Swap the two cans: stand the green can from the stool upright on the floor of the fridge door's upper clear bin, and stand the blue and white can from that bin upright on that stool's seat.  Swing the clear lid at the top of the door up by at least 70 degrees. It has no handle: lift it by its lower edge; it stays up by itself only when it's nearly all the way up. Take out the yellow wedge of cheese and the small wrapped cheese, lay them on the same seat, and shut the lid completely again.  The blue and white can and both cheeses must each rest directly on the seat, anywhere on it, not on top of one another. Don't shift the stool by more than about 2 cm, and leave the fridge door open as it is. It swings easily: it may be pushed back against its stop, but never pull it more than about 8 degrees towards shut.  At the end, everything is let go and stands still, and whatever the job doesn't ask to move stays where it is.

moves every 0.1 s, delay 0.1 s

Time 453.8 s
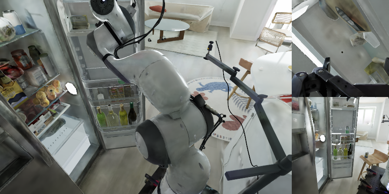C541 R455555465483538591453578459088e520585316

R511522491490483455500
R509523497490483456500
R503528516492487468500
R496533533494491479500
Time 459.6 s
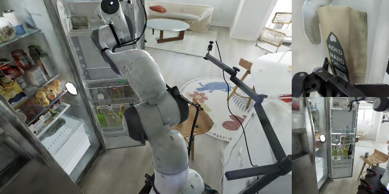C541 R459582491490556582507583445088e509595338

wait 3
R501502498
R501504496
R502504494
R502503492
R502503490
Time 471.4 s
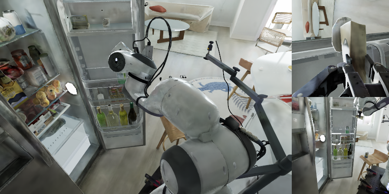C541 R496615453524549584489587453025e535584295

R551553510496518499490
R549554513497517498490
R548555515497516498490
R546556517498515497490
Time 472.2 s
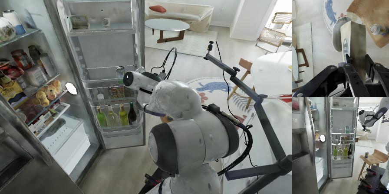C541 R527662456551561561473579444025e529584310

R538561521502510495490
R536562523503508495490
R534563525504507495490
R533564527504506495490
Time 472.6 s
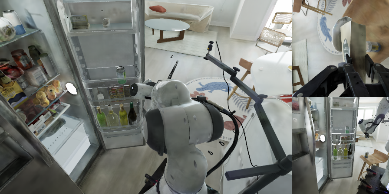C541 R540686456561560551469578445025e524588324

R532564531504506496490
R531565534504505496490
R531566537505505496490
R531569539505504496490
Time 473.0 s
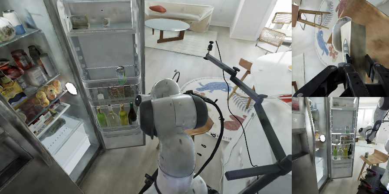C541 R552710456569558543467578447025e520595341

R531571540504504496490
R531572541504504496490
R531573542504504496490
R530572543504504496490
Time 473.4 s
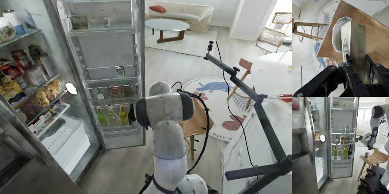C541 R564734457576556534466578448025e517610358

R530572543504503496490
R526564541504503497490
R523556539504503497490
R516540537505502498490
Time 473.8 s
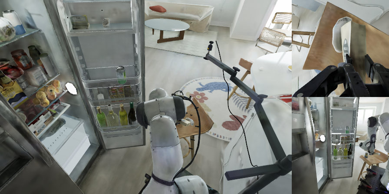C541 R574757460580553528466579449025e517627371

R510526535505501499490
R503509532505499499490
R498497529505498500490
R495490526505498500490
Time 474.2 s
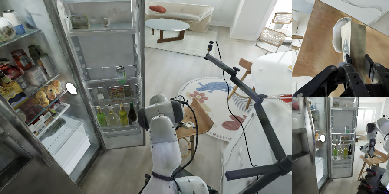C541 R578767463581552526465579450025e518638376

R495487524505498500490
R495486522504498500490
R495487521504498500490
R496489517503498500490
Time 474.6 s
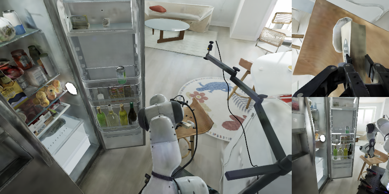C541 R578766466581552528466580451025e518639377

R497493511
R499497505
hold
hold
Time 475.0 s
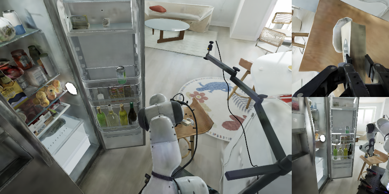C541 R577764469581551529466581453025e518639377

hold
hold
hold
hold
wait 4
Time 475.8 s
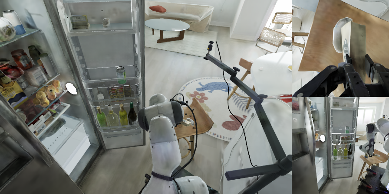C541 R577764469581551530466581453025e518639377

hold
hold
R509512503
R518524506
R529539512
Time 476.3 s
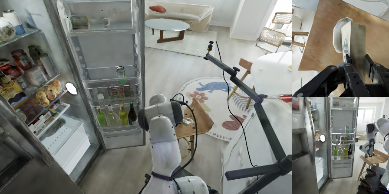C541 R578765469581551530467581452025e519642378

R536550518
R534553520
R528551520
R517543517
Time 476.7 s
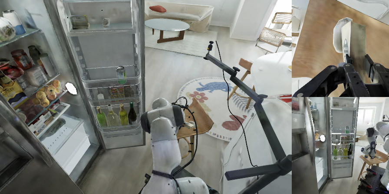C541 R588778470581551529467580451025e522652380

R507536515
R502528513
R500522512
R501515510503501501490
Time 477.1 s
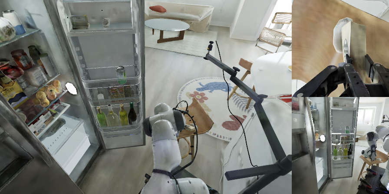C541 R589787472581551530468581450025e524661381

R503509507503502502490
R504505506502503502490
R505503504502503502490
R502500503502503502521
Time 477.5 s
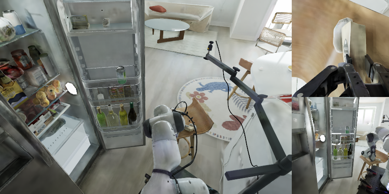C541 R589788473581550531469581450025e524664381

R499498500502503502521
R493498497502503502521
R488497494501503502512
R483497491501503502500
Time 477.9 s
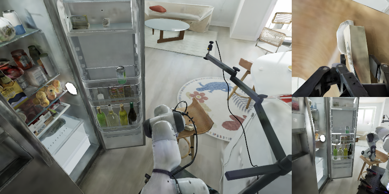C541 R589788474581550531469581451046e524664381

R479496489501503502500
R483495488501504501500
R488495486501504501500
R494496486501505501500
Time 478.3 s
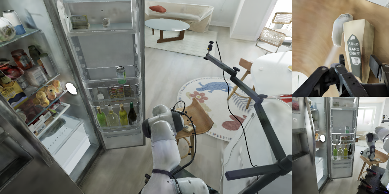C541 R584787475580550533469581451046e522663381

R498496485501505501500
R499496486500505501500
R499496486500505501500
R499496488500504500500
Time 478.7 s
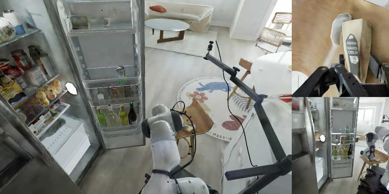C541 R584787473580551532468581451046e522662381

R498497491500504500500
R498499495
R499500498
hold
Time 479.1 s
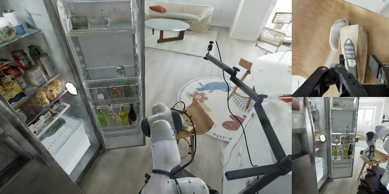C541 R583786471581551529466581453046e521660381

R501501501
R501501502
R501501502
R501501502
R501501502
R501501502
R501501502
R501501502
R492492499
R483483495
R476459492
R472436487
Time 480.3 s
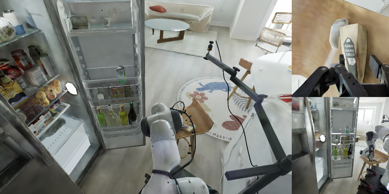C541 R580784471581550530466582453046e519656380

R470415484500500501500
R471402481501501503500
R470398478502503506524
R470399477504505509524
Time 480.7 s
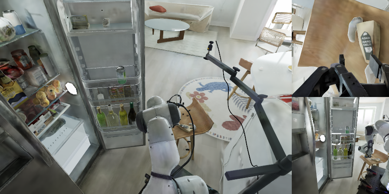C541 R571760472581550531466583456049e515638375

R469401478506506513521
R468404480508507515512
R467406482509508517500
R465407483510508518500
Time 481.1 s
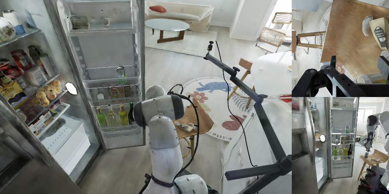C541 R562732471576557531453582467070e515616364

R464408485511508518500
R464408486511508517500
R463408486511507517500
R462409486511506517500
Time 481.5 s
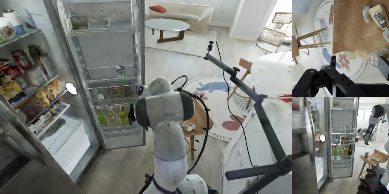C541 R552705471568565532436575483070e518601349

R460411485511504517500
R459412485512503516500
R458413484512501516500
R456414483513500516500
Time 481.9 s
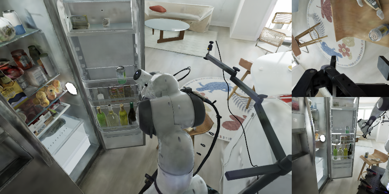C541 R539678470558571539424565495070e521592335

R455416481513498516500
R454417480513497515500
R452419479513495515500
R450420478514494515500
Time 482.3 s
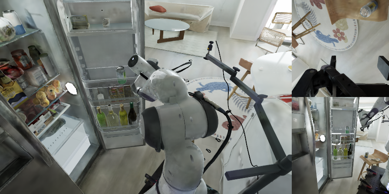C541 R525653468546573551415552502070e524586321

R448422477514492515500
R447423477515491515500
R446424478516491515500
R445424480516490515500
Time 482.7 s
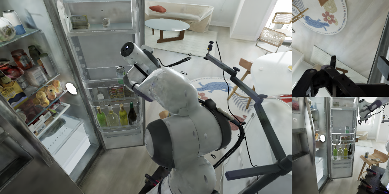C541 R509629462532570564408540502070e528584309

R444424481517490516500
R443423482517491517500
R443421484518491517500
R443419485518491517500
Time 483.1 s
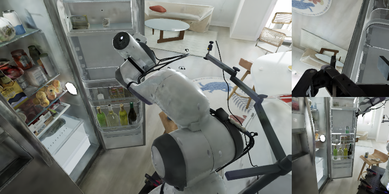C541 R492607456515563577403526498070e531584300

R442417487518491516500
R442416488517491516500
R441416491517491516500
R440415494517491516500
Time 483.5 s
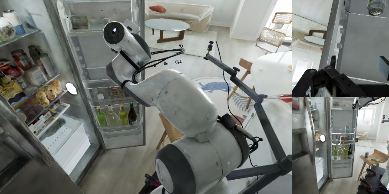C541 R475584451500550587401513492070e532584297

R439419509515493515500
R438423524513494513500
R442437542509496509500
R446448555507497507500
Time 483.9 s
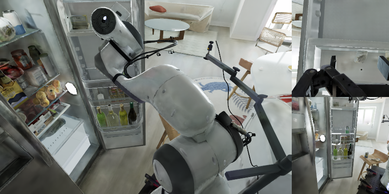C541 R460564450488539592401503486070e528584301

R457463555505498504500
R467471549503499502500
R478478535
R488482522
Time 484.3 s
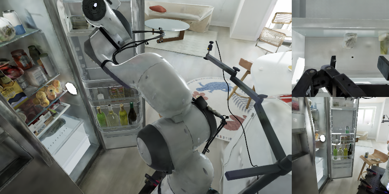C541 R450557463485536592401499485070e520585314

R494484513
R498487507
R499489505
R499491505
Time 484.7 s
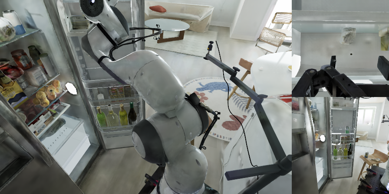C541 R449555465486535592401499485070e518586318

R498494505
R498497504
R498499503
hold
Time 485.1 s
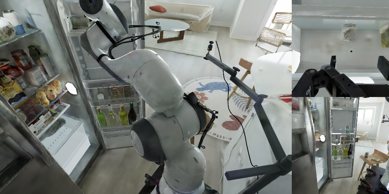C541 R449554466486535593401500485070e517586319

hold
hold
R502500499
R502501499
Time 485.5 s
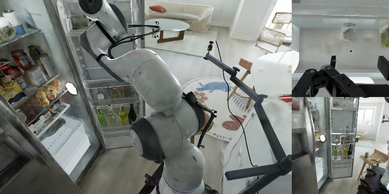C541 R449553467486535593401500485070e516587321

R501501499
R501501498
R500501498
R500501498
R501501498
R501501499
R501501499
R499510511
R497519523
R493529538
R489536550
R486531553
R486523553504499501500
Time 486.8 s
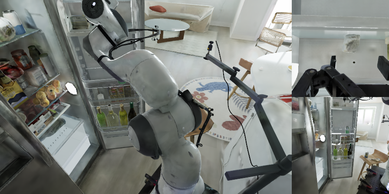C541 R448564476487538592401501486070e514589325

R488513550504499501500
R489506547505499502500
R490501541505499502500
R492499538505499502500
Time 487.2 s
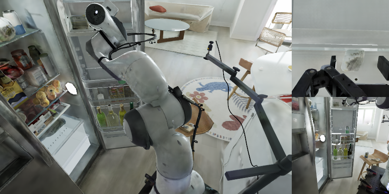C541 R446571487488538592401501486070e510593334

R494496529504499502500
R495494521504499501500
R497492515504499501500
R498492511504499501500
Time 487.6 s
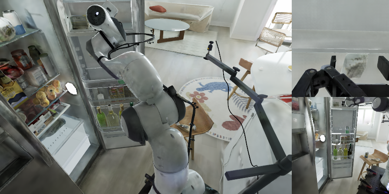C541 R445572492487537592401501486070e507596339

R500493510503499501500
R500494509503499501500
R500496509502499501500
R499498507
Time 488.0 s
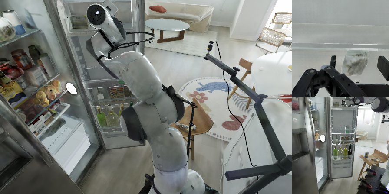C541 R445570493487535593401501486070e507597340

R498499504
R497499501
R498499499
R499499498
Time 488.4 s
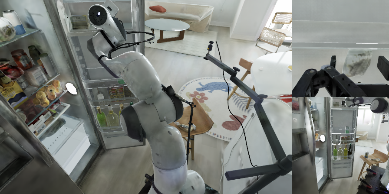C541 R445570495486534593401500485070e506598342

R500500498
R501501498
R501502499
R501502499
R501502499
R501502499
R501502499
R501502499500500500460
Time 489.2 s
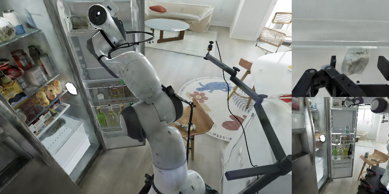C541 R445570494486534593401500485070e506598342

R501502499500500500460
R501502499500500500460
R501501498500500500460
R501501498500500500460
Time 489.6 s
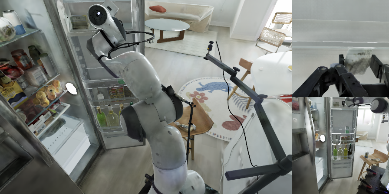C541 R445570494486534593401500485039e506598342

R501500498500500500461
R501501498500500500463
R501501498500500500463
R501501498500500500463
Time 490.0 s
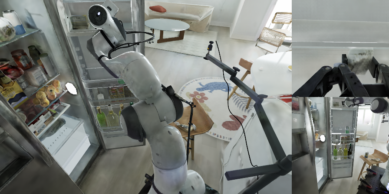C541 R444570494486534593401500485037e506598342

hold
hold
hold
hold
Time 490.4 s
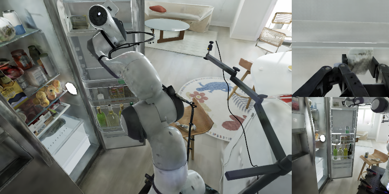C541 R445570494486534593401500485037e507597341

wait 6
R502493493
R504486485
R509486464
R515485444
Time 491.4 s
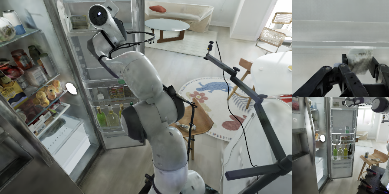C541 R445569492486534593401500485037e509595337

R520488425
R525491412
R533504410499502501490
R539516412498503501490
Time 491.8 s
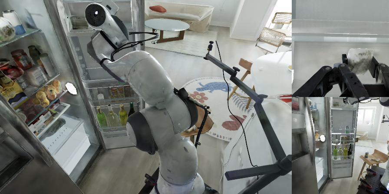C541 R449565473487534593401501486037e517588322

R547541435496508501490
R552560456494511501490
R554574479493515501490
R556579495493517501490
